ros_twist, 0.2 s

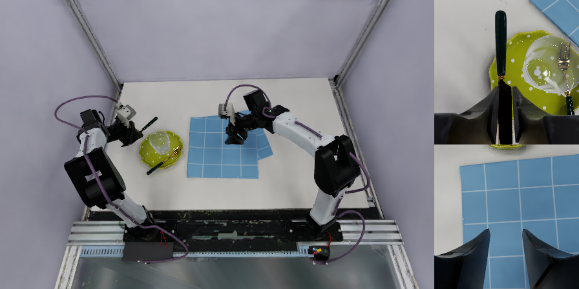R 333 10 155, 5 81 -58, 100 -8 -2, 43. L 377 377 124, 62 -58 -53, -67 -74 3, 16. Camera -162 26 955, 50 3 -87, 0 -100 -3

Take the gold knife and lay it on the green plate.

right_twist: {linear: {x: 0.007, y: 0.001, z: -0.003}, angular: {x: -0.01, y: -0.01, z: -0.03}}
right_gripper: {position: 0.044}
left_twist: {linear: {x: 0.000, y: -0.036, z: -0.091}, angular: {x: 0.00, y: 0.01, z: -0.01}}
left_gripper: {position: 0.000}
